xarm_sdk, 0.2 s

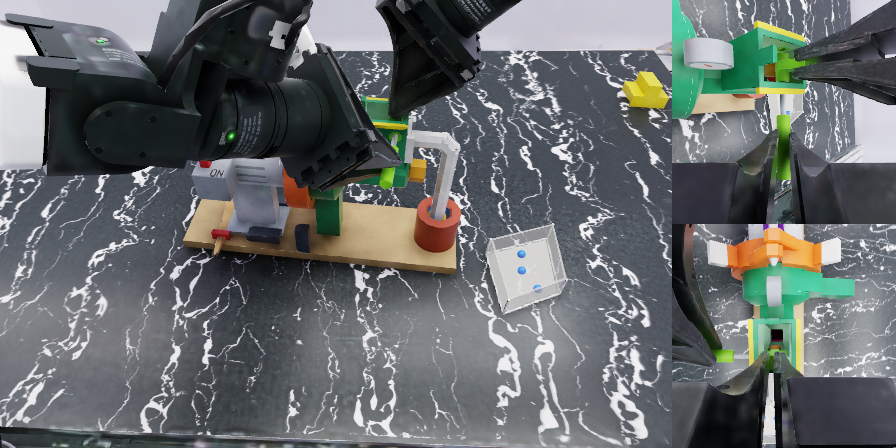R 307 -34 209, 7 71 -70, 100 -10 0, 6. L 251 -21 186, 67 -55 -49, -7 -71 70, 10. Camera -104 -8 483, 67 5 -74, 6 -100 -2
right.set_servo_cartesian([306.7, -34.4, 208.7, 179.9, -45.3, 84.6])
right.set_gripper_position(60)
left.set_servo_cartesian([251.1, -21.2, 186.2, 125.2, -31.2, 30.6])
left.set_gripper_position(95)

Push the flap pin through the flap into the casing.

right.set_gripper_position(0)
left.set_servo_cartesian([247.2, -22.9, 184.0, 123.9, -31.5, 31.7])
left.set_gripper_position(0)
